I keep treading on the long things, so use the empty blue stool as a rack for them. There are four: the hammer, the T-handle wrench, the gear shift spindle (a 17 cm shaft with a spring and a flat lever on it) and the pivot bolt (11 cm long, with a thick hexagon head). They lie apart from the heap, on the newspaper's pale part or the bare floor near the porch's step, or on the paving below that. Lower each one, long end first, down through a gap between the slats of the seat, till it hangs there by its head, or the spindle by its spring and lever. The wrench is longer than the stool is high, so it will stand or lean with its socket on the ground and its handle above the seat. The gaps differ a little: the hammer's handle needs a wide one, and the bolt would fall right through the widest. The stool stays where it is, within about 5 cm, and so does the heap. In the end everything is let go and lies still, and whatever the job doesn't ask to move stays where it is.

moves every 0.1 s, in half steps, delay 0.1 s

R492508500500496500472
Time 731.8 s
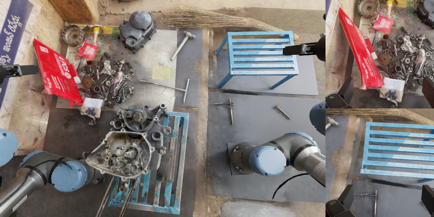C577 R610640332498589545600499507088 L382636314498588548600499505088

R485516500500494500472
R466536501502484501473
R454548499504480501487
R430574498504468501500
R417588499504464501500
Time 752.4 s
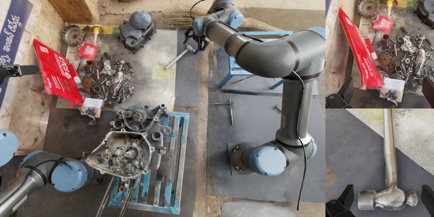C577 R532740391448571453433500574087 L382636314498588548600499505088

hold
hold
hold
hold
R502502501500498500460
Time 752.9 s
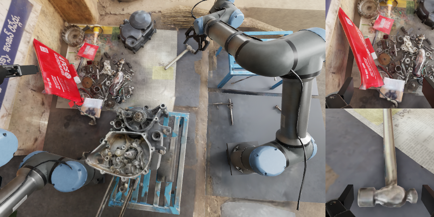C577 R533741391447569452433500574087 L382636314498588548600499505088

R500502500500498500460
R500500500500498500460
R500500500500500500460
R500500500500500500460
R500500500500500500460
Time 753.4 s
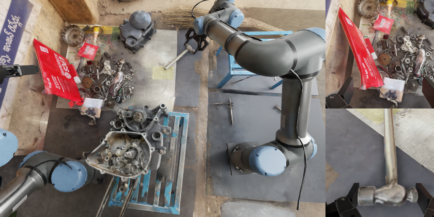C577 R533741391447569451433500574074 L382636314498588548600499505088

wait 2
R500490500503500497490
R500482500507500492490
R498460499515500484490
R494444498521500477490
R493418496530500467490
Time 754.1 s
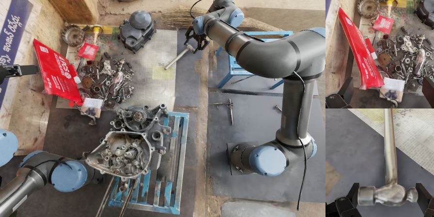C577 R533737391452576455432501574074 L382636314498588548600499505088

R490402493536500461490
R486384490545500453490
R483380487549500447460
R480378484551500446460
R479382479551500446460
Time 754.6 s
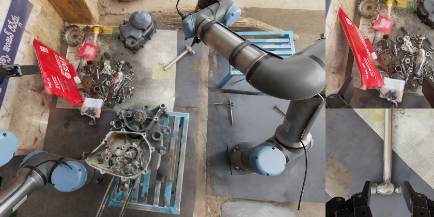C577 R531714389484597484432501574038 L382636314498588548600499505088

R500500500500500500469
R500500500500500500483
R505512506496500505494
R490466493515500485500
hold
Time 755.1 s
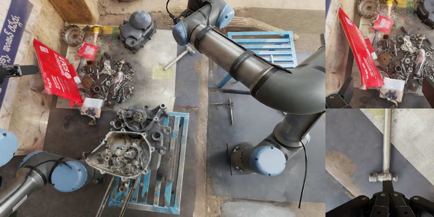C577 R529706388497600496432501574000 L382636314498588548600499505088

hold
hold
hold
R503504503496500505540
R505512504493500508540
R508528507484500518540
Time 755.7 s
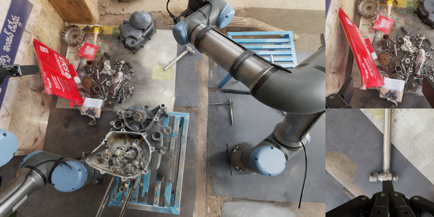C577 R529707388495600495433501574006 L382636314498588548600499505088

R508538509479500523540
R515556513469502537540
R517568513463502543540
R522578517459502549540
R520576516459502549529
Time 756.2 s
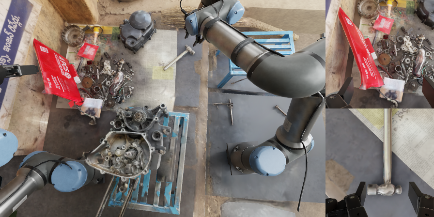C577 R532719390470592473434500575064 L382636314498588548600499505088

R519566514465502542517
R513554512469500535505
R508536509481500522500
R507526506487500515500
R504512501496500507500
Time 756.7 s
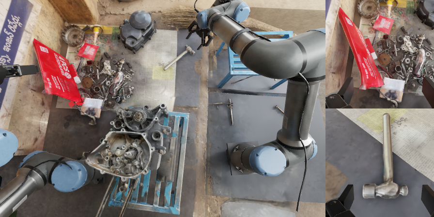C577 R536731393447571454435500576087 L382636314498588548600499505088

R502506501
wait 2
R499504498
R495510496
R490520491
R485530487
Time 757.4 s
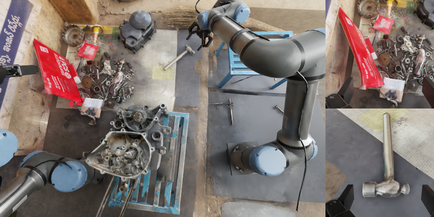C577 R536733393445569453434499575087 L382636314498588548600499505088

R484534485
R483534487
R489526488
R492522491
R495512494
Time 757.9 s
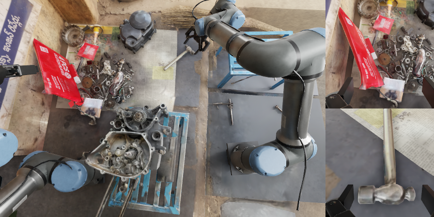C577 R533740390445569453434499575087 L382636314498588548600499505088

R495508496
R497504497
R499502498
R499502498
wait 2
R498502499498500499460
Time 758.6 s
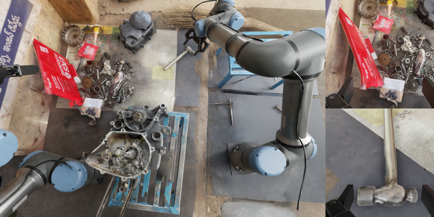C577 R532741390445569453434499575087 L382636314498588548600499505088

R498502499498500499460
R498502499500500500460
R500500500500500500460
R500500500500500500460
R500500500500498500460
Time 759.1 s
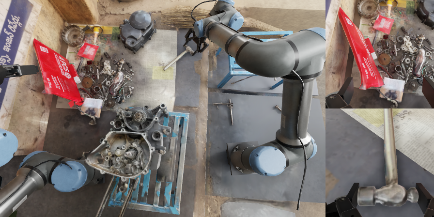C577 R532741389445569453434500576074 L382636314498588548600499505088

hold
hold
hold
hold
R500492500504500495490
R500482500507500492490
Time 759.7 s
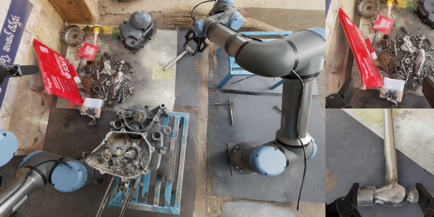C577 R532741389446569452434500575074 L382636314498588548600499505088

R499460498515502484490
R496442499521500479490
R493416496530500467490
R491402495535500458490
R486384490544502450490
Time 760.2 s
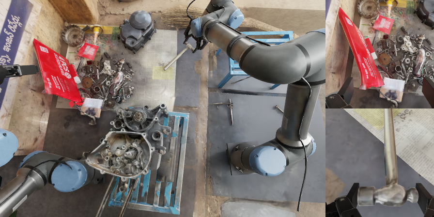C577 R531731389460584464434500575074 L382636314498588548600499505088

R485378487549500447490
R482376482551500446490
R481380480552500444490
R495390480546504449490
R513398483541506453490
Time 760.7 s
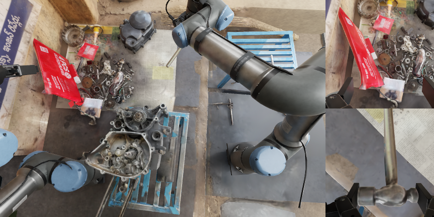C577 R528704385501600500434500575074 L382636314498588548600499505088

R546410491531512463490
R566418494526514468490
R601426504519518478490
R621432508513520483490
R642434514510522488490
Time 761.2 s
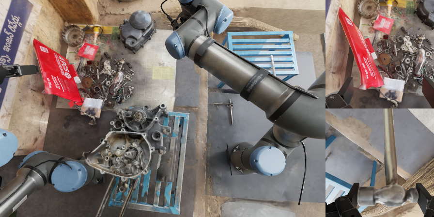C577 R542685384529594520442501581074 L382636314498588548600499505088

R644436512508522488490
R648436514508522488490
R646436513508524488490
R647438516508524488490
R647440516507524490490
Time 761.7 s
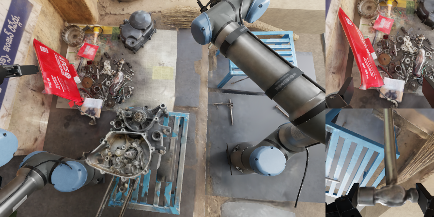C577 R575672387542589519457501590074 L382636314498588548600499505088

R649450518506524487490
R650456520506524487490
R652472523506526487490
R653484525504528487490
R652498527504528485490
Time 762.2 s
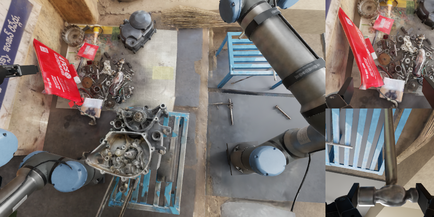C577 R609662392554583513475500597074 L382636314498588548600499505088

R652504529503528484490
R636514525502526486490
R620518524501524488490
R593522518500518492490
R575520515502514494490
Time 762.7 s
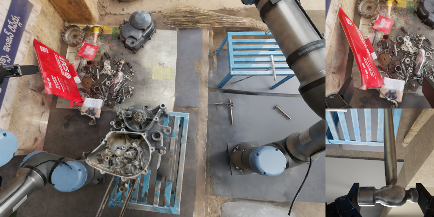C577 R640665398565576502495501600074 L382636314498588548600499505088

R543516508501508496490
R526514503501504496490
R510508501
R506504500
hold
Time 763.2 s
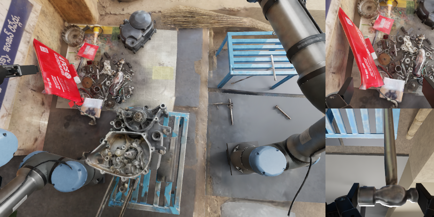C577 R648668399567575499500501600074 L382636314498588548600499505088

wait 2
R502502501
R502506499
R502516499
R502522499
R502532499
R502538499
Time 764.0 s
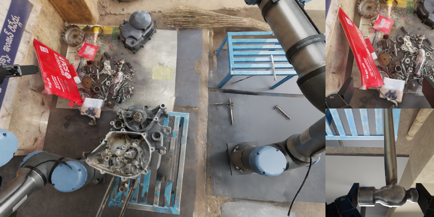C577 R648671399567575499500501600074 L382636314498588548600499505088

R500556500
R500568500
R498590499
R498600499
R496610501
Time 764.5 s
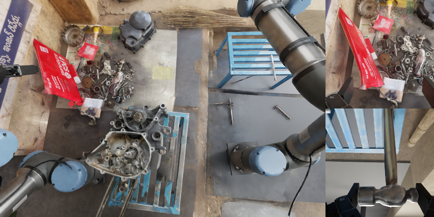C577 R649686399567575499500501600074 L382636314498588548600499505088

R496612501
R496610501
R496604499
R496584501
R496566499
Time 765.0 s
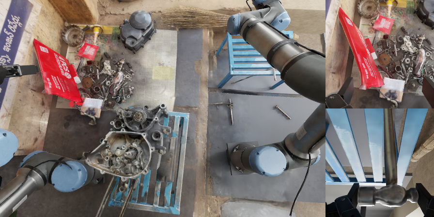C577 R648711399567574499500501600074 L382636314498588548600499505088

R498542501
R498530499
R498516501
R498512499
R498506499
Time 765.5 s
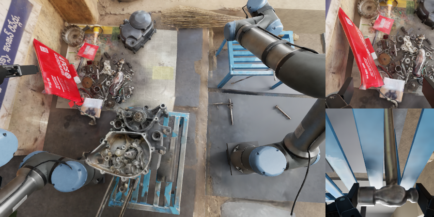C577 R648719399567574499500501600074 L382636314498588548600499505088

hold
hold
hold
hold
R498500501502500501514
R498498499502500501514
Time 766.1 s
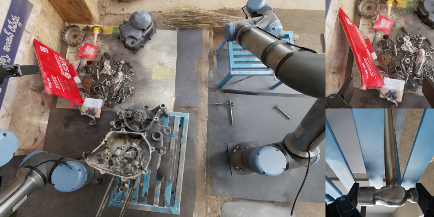C577 R648720399567574499500501600074 L382636314498588548600499505088

R500498500500500500514
R500496500500500500511
hold
hold
hold
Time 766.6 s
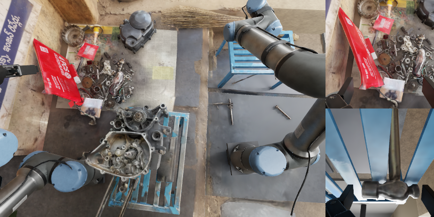C577 R648720399567575500500500600087 L382636314498588548600499505088

hold
hold
hold
R498494499
R494488500
R486472498
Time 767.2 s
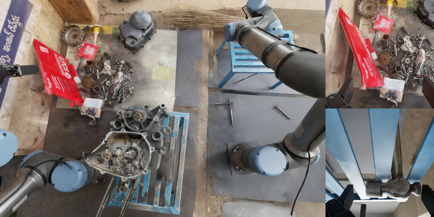C577 R648719399567575500500500600087 L382636314498588548600499505088

R478460496
R469450478501490504500
R462450464500482506500
R454452437499466512500
R448456420498460514500
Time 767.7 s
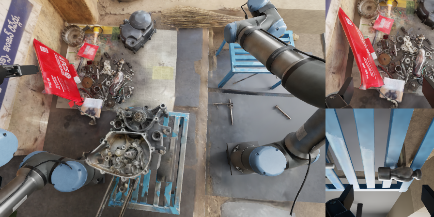C577 R641710394564576505493500600087 L382636314498588548600499505088

R444466390495446517500
R442474375494440519500
R442482361492432521500
R441484358490432520500
R442494361486432519500
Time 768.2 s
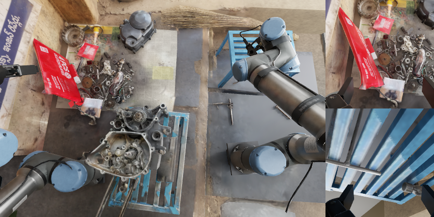C577 R629703367545585526450500587087 L382636314498588548600499505088

R443502367484434518500
R446528384480438517500
R450548398479442515500
R456582423477448514500
R458600438475452514500
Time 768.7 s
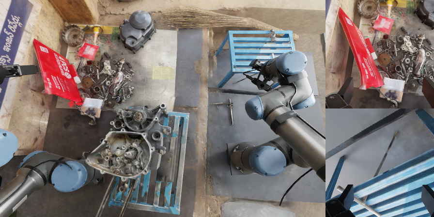C577 R616709339518594529415500552087 L382636314498588548600499505088

R462630458473458513500
R466644467470462510500
R468656472469464508500
R468656472469462506500
R472646475472466504500
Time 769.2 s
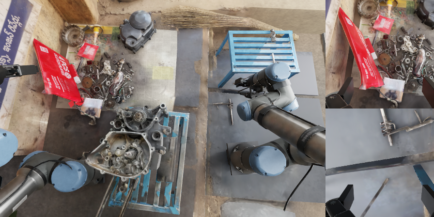C577 R608739330502599510402500522087 L382636314498588548600499505088

R474636476472468504500
R478608481477474502500
R482590484481478501500
R488558492489486501500
R491542495491490502500
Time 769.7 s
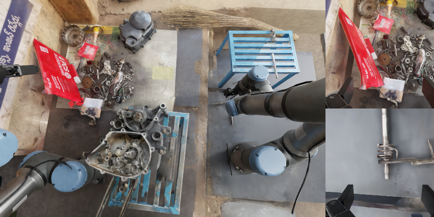C577 R603766325500600492400500500087 L382636314498588548600499505088

R496518499496494501500
R498510499
hold
hold
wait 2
R501506498500500500460
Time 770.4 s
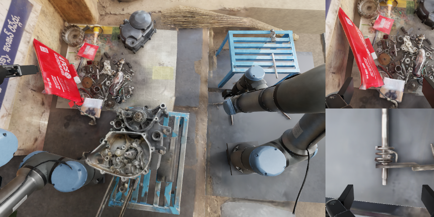C577 R602769325500599489400500497087 L382636314498588548600499505088

R502512499500502500460
R504524495500502500460
R504532493500502500469
R502536492500502500484
R502536492500502500495
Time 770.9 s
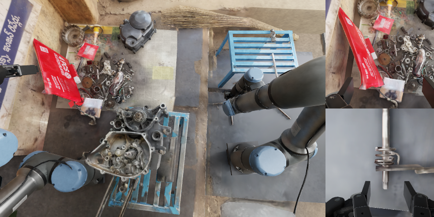C577 R602774324500599489400499497044 L382636314498588548600499505088

R502528494
R500522494
R499512496
R499508496
hold
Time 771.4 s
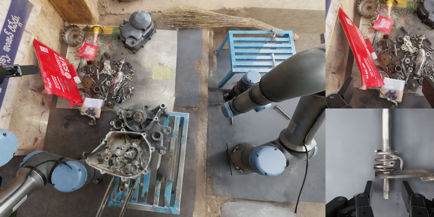C577 R602779324500599490400499498041 L382636314498588548600499505088

hold
hold
hold
R501502498500500500460
R502502501500500500460
R502500501500500500460
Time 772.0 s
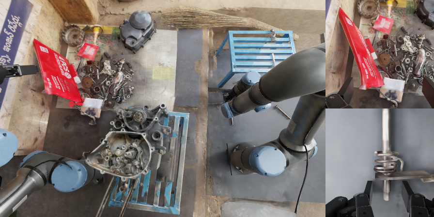C577 R602779323500599489400499498034 L382636314498588548600499505088

R502498501500500500473
R500500500500500500488
R500500500500500500488
R500496500500500500488
hold
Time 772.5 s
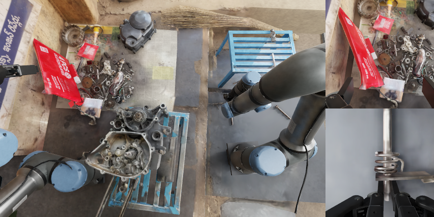C577 R603779323500599489400500498012 L382636314498588548600499505088

hold
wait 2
R502494501
R506490500
R513478499
R517470499
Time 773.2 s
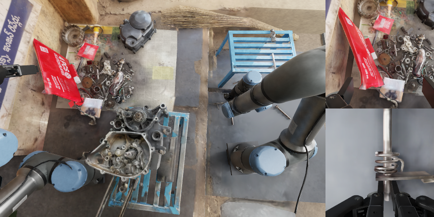C577 R603778323500599489400500498012 L382636314498588548600499505088

R523448500504496499490
R529434500506492500490
R535408500510484501490
R537394500514478502490
R535372502520470502490
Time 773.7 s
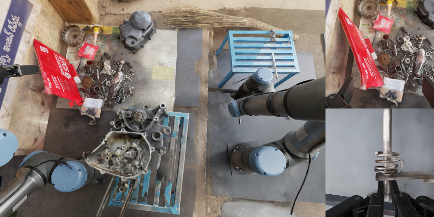C577 R609763323500600494400499492012 L382636314498588548600499505088

R534364504522466502490
R534352506526462505490
R534350504527460508490
R532346505528460510490
R532346505526458512490
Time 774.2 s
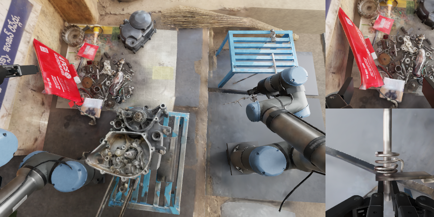C577 R617730324495599512407500464012 L382636314498588548600499505088

R535346510525458514490
R535350514523458513490
R539354524521460514490
R541356533519460514490
R547364545516460515490
